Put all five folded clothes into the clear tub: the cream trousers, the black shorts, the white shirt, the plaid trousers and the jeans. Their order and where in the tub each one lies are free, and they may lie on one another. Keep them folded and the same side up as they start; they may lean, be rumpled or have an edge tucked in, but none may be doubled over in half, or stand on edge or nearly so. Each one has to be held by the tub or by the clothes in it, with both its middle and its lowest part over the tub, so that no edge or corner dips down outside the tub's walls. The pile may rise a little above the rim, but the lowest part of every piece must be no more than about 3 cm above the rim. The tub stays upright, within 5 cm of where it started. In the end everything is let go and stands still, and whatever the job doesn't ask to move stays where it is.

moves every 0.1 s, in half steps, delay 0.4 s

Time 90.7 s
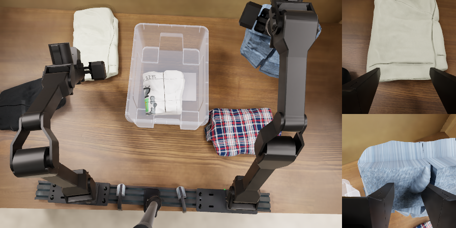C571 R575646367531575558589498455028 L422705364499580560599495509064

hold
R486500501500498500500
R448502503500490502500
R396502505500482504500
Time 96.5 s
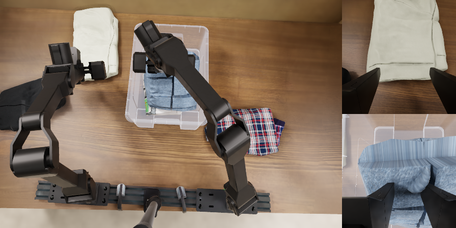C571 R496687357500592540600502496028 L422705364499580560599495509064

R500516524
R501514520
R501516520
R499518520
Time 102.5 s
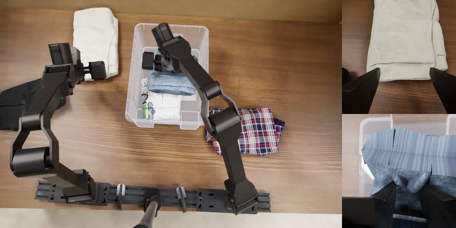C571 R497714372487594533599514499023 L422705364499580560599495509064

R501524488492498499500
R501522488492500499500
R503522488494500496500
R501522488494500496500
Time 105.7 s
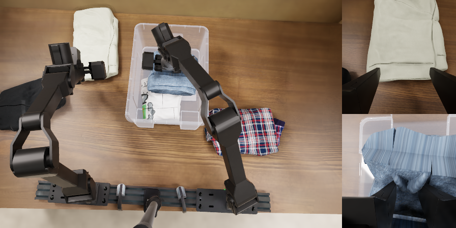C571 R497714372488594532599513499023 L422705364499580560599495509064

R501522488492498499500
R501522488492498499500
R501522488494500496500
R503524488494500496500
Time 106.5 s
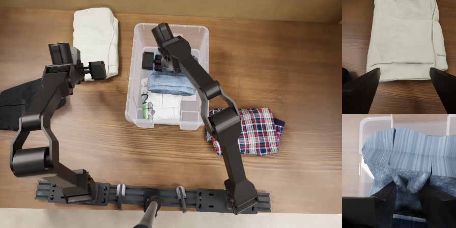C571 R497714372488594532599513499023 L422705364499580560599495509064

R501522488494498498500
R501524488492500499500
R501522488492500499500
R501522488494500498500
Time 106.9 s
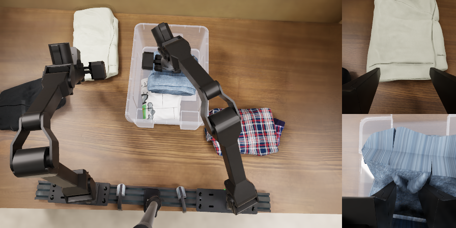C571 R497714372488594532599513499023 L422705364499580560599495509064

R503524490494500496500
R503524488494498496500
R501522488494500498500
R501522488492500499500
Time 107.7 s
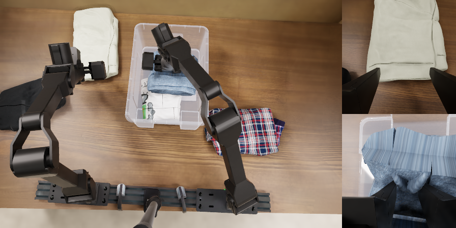C571 R497714371488594532599513499023 L422705364499580560599495509064

R503524488492500499500
R501522490494500498500
R501524488494500496500
R501524488492500497500
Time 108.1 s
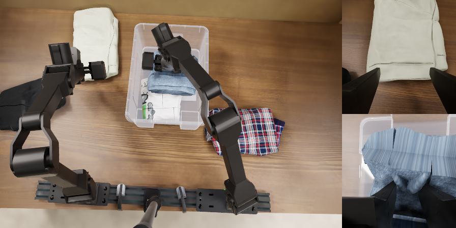C571 R497714372488594532599514499023 L422705364499580560599495509064

R501524488492498499500
R501524488494498498500
R503522490494500498500
R501522488494500498500
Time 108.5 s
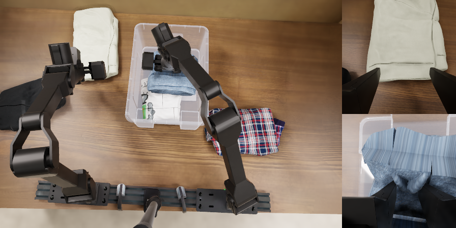C571 R497714372488594532599513499023 L422705364499580560599495509064

R503522488494500498500
R503524488492500497500
R501522488492498497500
R501522490494498498500
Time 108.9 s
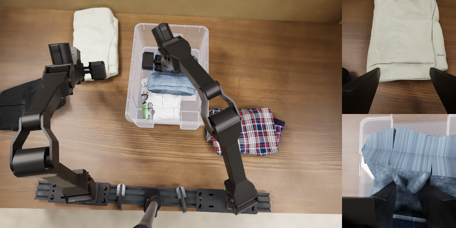C571 R497714372487594532599514499023 L422705364499580560599495509064

R501522490494500498500
R501524488492500499500
R501522488494500498500
R501524488494498496500
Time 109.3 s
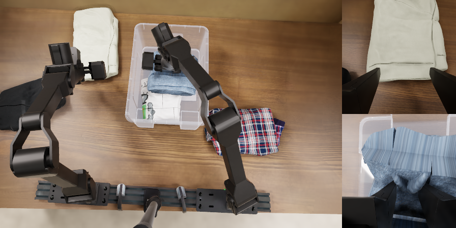C571 R497714371488594532599513499023 L422705364499580560599495509064

R501524488494498496500
R503524490492500497500
R501522488492500499500
R501520490494500498500
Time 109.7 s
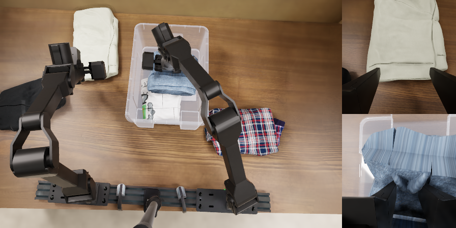C571 R497714371487594532599514499023 L422705364499580560599495509064

R503524488494500498500
R503522488494500498500
R501524488494498496500
R501522488492498497500
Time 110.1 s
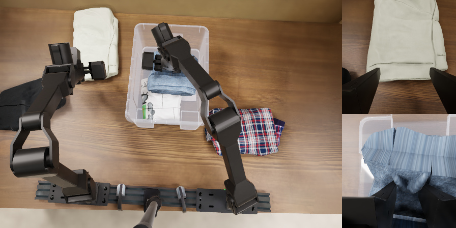C571 R497714372488594532599513499023 L422705364499580560599495509064

R503524488492500497500
R501522488494500498500
R501524488494500498500
R503526488492500497500
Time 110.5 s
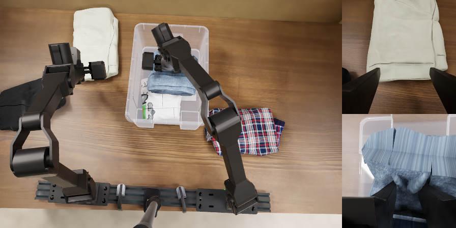C571 R497714371488594532599513499023 L422705364499580560599495509064

R501522488492498499500
R501522488494498498500
R503524490494500496500
R501524488492500497500
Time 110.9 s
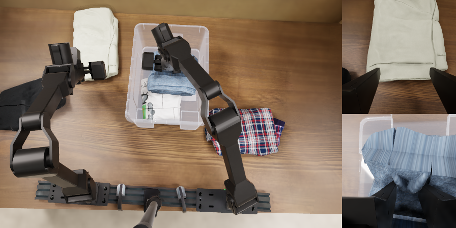C571 R497714371488594532599513499023 L422705364499580560599495509064

R499514488494500498533
R503506488494500498533
R501496486494498498523
R503484490496500496500
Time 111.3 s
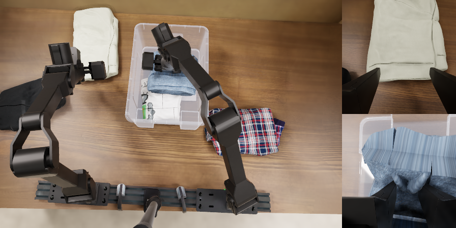C571 R497714371488594532599513499023 L422705364499580560599495509064

R503478492
R502472496
R502472496500500498500
R502484496
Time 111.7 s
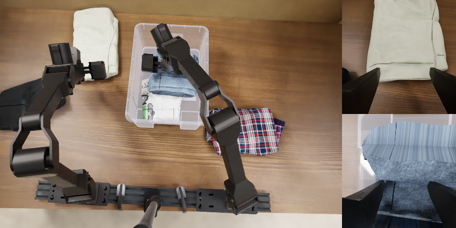C571 R497714369489596527599512499057 L422705364499580560599495509064

R502484494500502498500
R501478492500502496500
R501474490
R501472490
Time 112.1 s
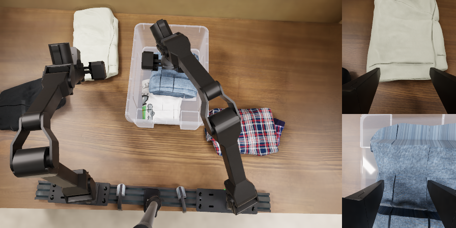C571 R498709368491596528599510499057 L422705364499580560599495509064

R501474490500500498500
R501482492
R503490486500502496500
R500496476500502494500
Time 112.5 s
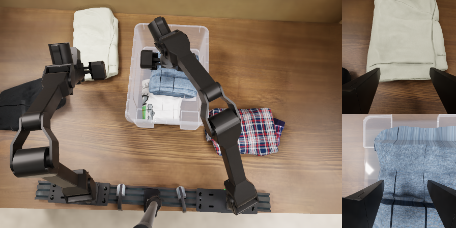C571 R498705367492596528600508498057 L422705364499580560599495509064

R502494470500502494500
R502496470
R500494472500502496500
R500496476
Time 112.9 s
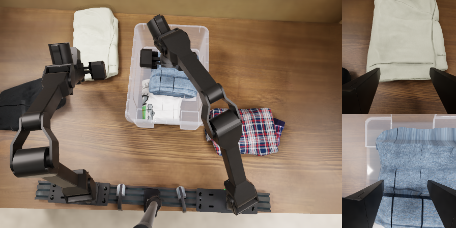C571 R498701364495596528600506497057 L422705364499580560599495509064

R501496482
R503500484500502496500
R501502482
R499500482
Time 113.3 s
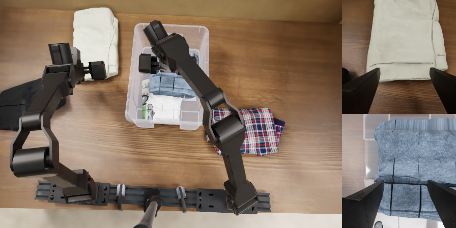C571 R498700360498596529600503497057 L422705364499580560599495509064

R501502484500500496500
R501502486
R501502486
R499502486
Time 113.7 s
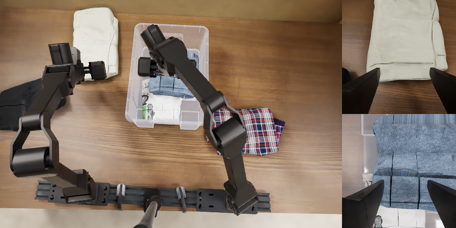C571 R498699356500596529600501496057 L422705364499580560599495509064

R501502488500500498500
R501502490
R501502490
R499502488498502498500
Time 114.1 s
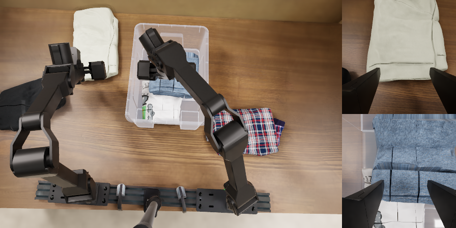C571 R498699354501595530600500496057 L422705364499580560599495509064

R499500490
R499502490500500498500
R501504488
R503502490500500498500
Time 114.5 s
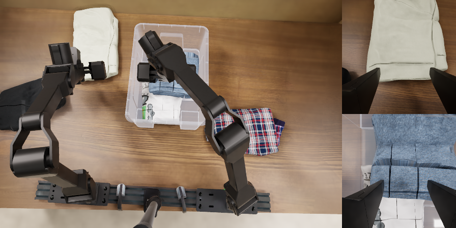C571 R499699352502595530600499496057 L422705364499580560599495509064

R499502490
R499500492500502498500
R502504494
hold
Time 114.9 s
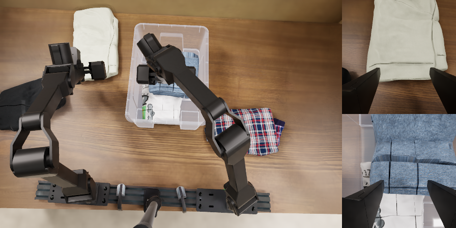C571 R499699350504595530600498495057 L422705364499580560599495509064

R500504496
hold
hold
hold
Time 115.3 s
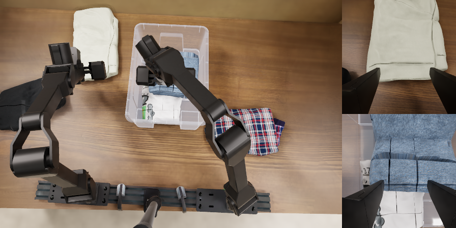C571 R499699349505595530600497494057 L422705364499580560599495509064

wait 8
R500510506
R501520510498502500500
R501526512496502500500
R501528510
R501526510496502500500
R501522510
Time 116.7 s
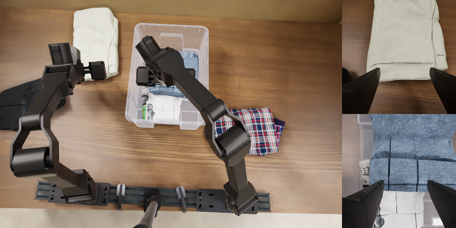C571 R499700349505595530600497494057 L422705364499580560599495509064

R500512506
R502512504
R502516502
R500518502
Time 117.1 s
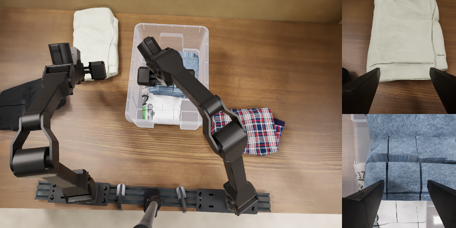C571 R499705351505596527600497493057 L422705364499580560599495509064

R500516500
R502516500
R500514500
R502514500498502500500
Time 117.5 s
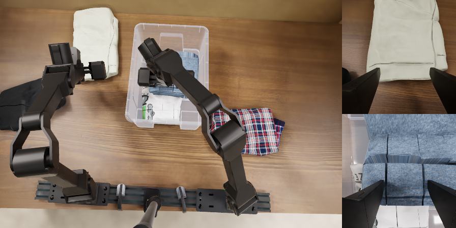C571 R499708352505596527600497493057 L422705364499580560599495509064

R500514500
R502510500
R502510500
R502512500
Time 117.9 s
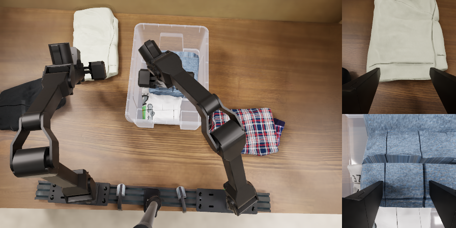C571 R499710352505596527600497493057 L422705364499580560599495509064

R502514500
R504516500
R502516498
R502518498
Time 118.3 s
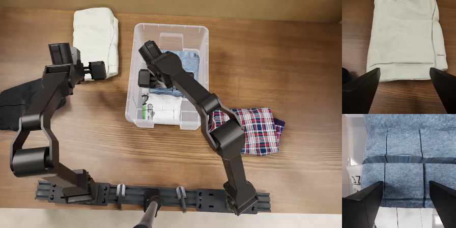C571 R499711352504596527600498492056 L422705364499580560599495509064

R502518496
R504520496
R504520496
R506518496
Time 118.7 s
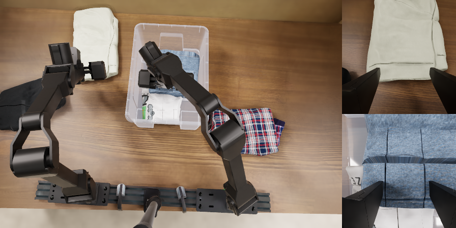C571 R499712352504596528600498492056 L422705364499580560599495509064

R504516496
R504518496
R504516496
R504514496
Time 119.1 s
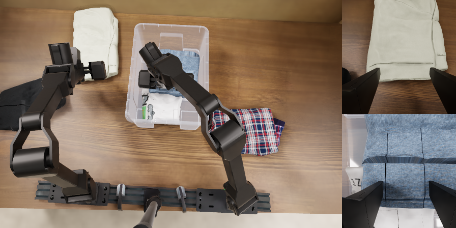C571 R499713352504596529600498492056 L422705364499580560599495509064

R504516496
R504516496
R504516496
R504516496
R504514496
R504514496
R504516496
R504516496
R504526496
R504536496
R506534494
R506528494496500496505
R506522494494500496494
R505522492494500496494
